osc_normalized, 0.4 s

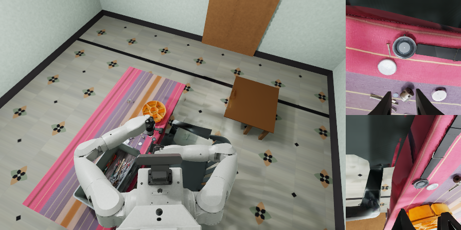R 451 40 101, 51 3 -86, 19 97 15, 0. L 572 101 87, 0 0 -100, -97 23 0, 25. Camera -108 -27 1422, 54 -3 -84, -2 -100 3

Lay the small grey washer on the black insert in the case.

done
